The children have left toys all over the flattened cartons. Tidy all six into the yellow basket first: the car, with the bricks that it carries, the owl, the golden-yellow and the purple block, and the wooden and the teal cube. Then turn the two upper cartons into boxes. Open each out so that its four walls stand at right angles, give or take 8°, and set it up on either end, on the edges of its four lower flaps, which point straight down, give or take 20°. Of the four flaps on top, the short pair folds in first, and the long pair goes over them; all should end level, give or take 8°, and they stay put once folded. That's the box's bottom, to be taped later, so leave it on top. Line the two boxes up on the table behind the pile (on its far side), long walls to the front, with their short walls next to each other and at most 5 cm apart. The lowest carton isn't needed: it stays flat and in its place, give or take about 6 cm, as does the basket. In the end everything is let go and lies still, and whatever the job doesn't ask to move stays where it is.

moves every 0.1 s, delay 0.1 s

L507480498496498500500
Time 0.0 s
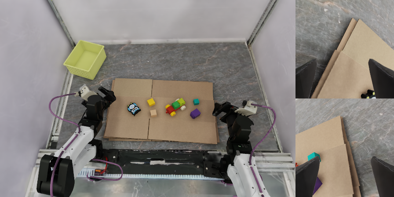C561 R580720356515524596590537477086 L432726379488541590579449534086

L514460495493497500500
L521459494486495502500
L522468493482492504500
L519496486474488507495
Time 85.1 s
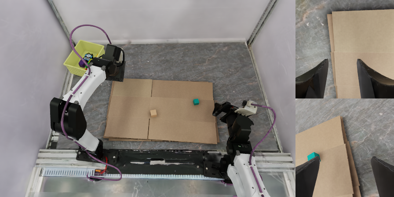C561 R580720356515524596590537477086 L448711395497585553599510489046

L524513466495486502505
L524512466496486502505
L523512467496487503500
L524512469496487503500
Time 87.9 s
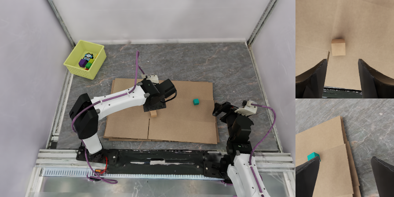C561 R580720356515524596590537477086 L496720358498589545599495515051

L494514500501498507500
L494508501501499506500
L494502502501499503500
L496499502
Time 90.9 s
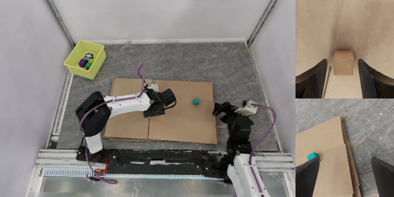C561 R580720356515524596590537477086 L494737358491589545599501516051

hold
hold
hold
L499500500499500501460
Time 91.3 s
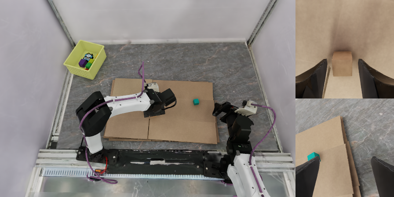C561 R580720356515524596590537477086 L494737358492589545599501516051

L499500500499500501460
L499500500499500501460
L500499500500500500472
L500499500500500500472
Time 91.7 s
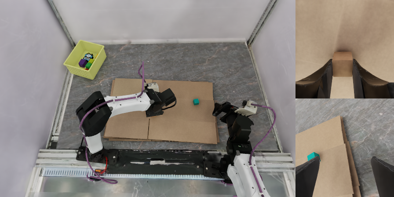C561 R580720356515524596590537477086 L494737358492589545599501516029

L500499500500500500472
L497475503
L494450506502501500490
L489431510504502500490
L487419513506504498490
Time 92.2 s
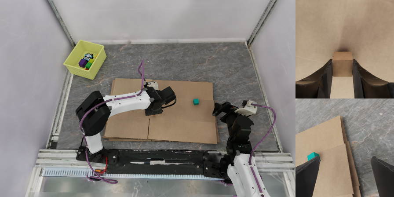C561 R580720356515524596590537477086 L493733360490589545599504516029

L478426521506506496490
L472438529506508496490
L465462531505508498490
L466479527503509500490
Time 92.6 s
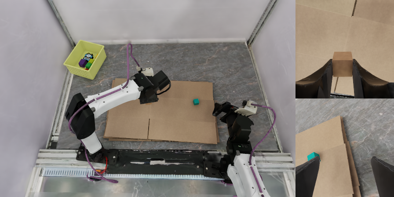C561 R580720356515524596590537477086 L488716366493587549599500513029

L470489524503511500490
L482494515502510499490
L484494518504510498490
L486490523506510496490
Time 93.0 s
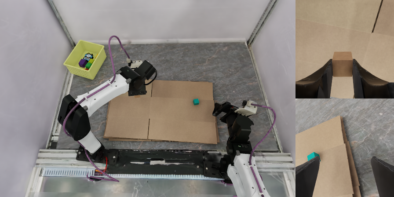C561 R580720356515524596590537477086 L474714376490586550599506509029

L481488530507510495490
L487486524507508494490
L489485526508509494490
L489486526508510495490
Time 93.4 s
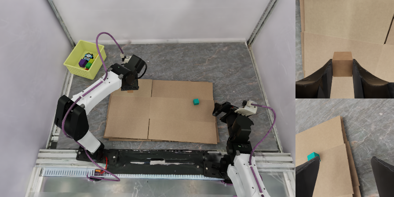C561 R580720356515524596590537477086 L465714383491585551600507505029

L483486532508510495490
L488486525508508495490
L490486528508509495490
L493487530508510496490
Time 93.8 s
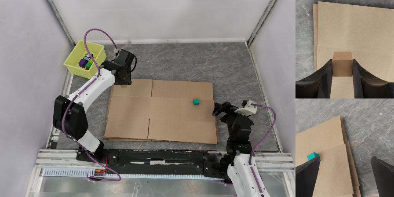C561 R580720356515524596590537477086 L457713391493584553600507501029

L488487538509510496490
L491488535508508496490
L491487538509509496490
L491483540510510495490
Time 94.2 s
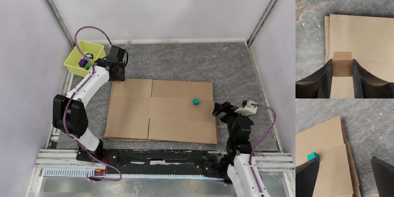C561 R580720356515524596590537477086 L449714398494584554600509498029

L486479546512510495490
L491478539512509495490
L492479539512509496490
L492479540512511496490
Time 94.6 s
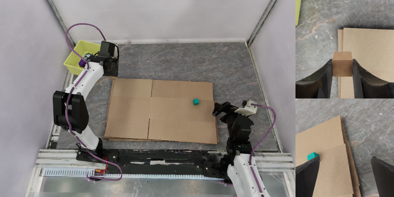C561 R580720356515524596590537477086 L441714405495583556599509495029

L486478546513511496490
L490478540512509496490
L489478540512509497490
L490477541512510497490
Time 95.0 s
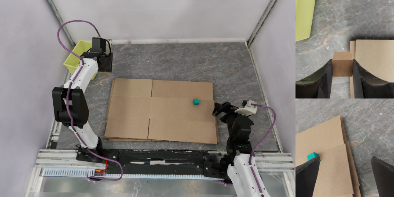C561 R580720356515524596590537477086 L434715413497582558599510491029

L485476547513510497490
L488478539512509497490
L488478539512509497490
L489477540513510498490
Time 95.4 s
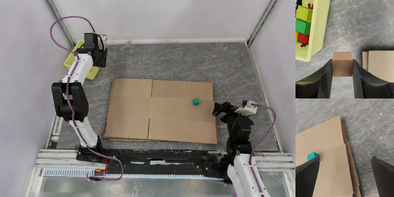C561 R580720356515524596590537477086 L425714422499580560599510487029

L484476546513511498490
L488478538512509498490
L486480536511509498490
L485481536510510497490
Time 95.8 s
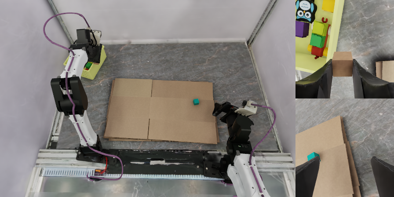C561 R580720356515524596590537477086 L418714430501578562598511484029

L484481539509511497490
L479482539509510498490
L479484536508511498490
L481483537508511498490
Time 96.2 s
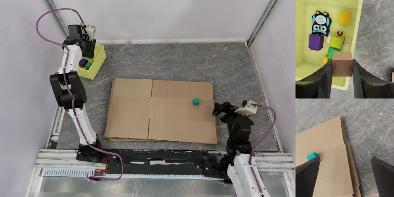C561 R580720356515524596590537477086 L408714440503576565597513480029

L492482529508510498490
L492485529508510498490
L491489529507511497490
L487488536509511497490
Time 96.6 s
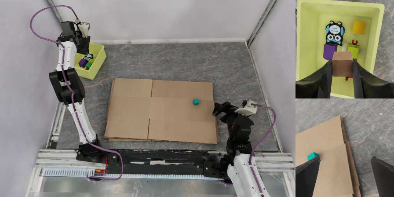C561 R580720356515524596590537477086 L400714447505575566596514477029

L486500536509509498490
L490510531509508498490
L499508527509508498490
L507511525509507498490
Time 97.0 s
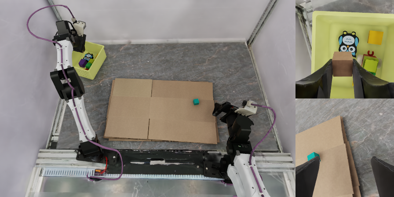C561 R580720356515524596590537477086 L392718455507573568595515473029

L509508524509507498490
L509506522510506498490
L510509519508505497490
L510513517507505497490
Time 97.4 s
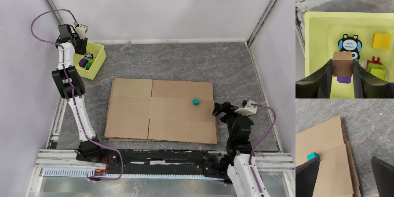C561 R580720356515524596590537477086 L391727458509574567595515471029

L510511517507504498490
L510508517507504498490
L509503516507504498490
L509500517507504498490
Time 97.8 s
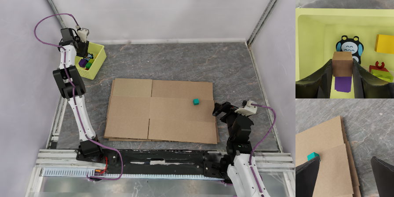C561 R580720356515524596590537477086 L391734459509574566595514471029

L509498516507504499490
L509497516507503499490
L509496517508503499490
L509497517508503499490
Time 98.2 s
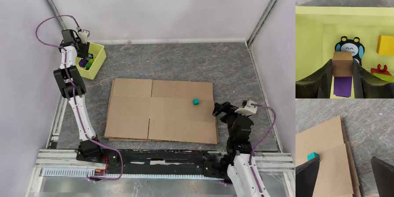C561 R580720356515524596590537477086 L391737460509575566595514471029

L509497517508503499490
L509497516507503499490
L509497514506503499490
L510497513506503499490
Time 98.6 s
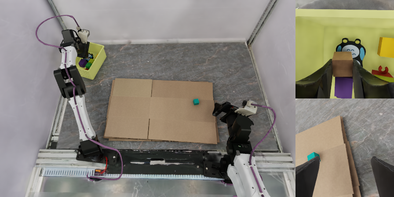C561 R580720356515524596590537477086 L391737460509574567595515471029

L509497513506503499490
L509497512506503499490
L509498509504503498490
L509498506503503498490
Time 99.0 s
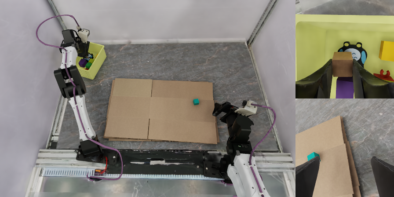C561 R580720356515524596590537477086 L391737462509572569594516471029

L507498503
L505498501
L503499499
L503499498
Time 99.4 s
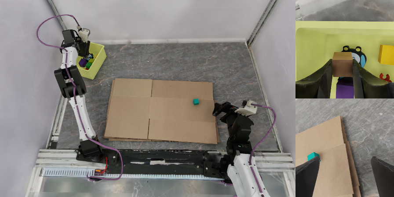C561 R580720356515524596590537477086 L392737464511570571594516470029

L502499498
L501499498
L501499498
L501499498
L501499498
L501499498
L501499498
L501499498
L501499498
L501499498
L501499498
L501499498499500500514
L500499498499499500513
